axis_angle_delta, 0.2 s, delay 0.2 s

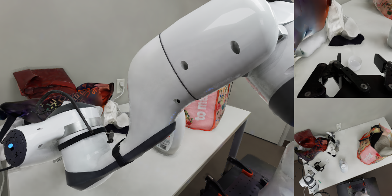R 546 389 106, 57 -70 -42, -78 -63 0, 72. Camera 35 579 440, 74 -60 -32, -61 -79 7

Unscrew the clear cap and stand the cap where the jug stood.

position: -1.1 -0.1 5.6; rotation: -0.73 -0.21 -0.64 1.2
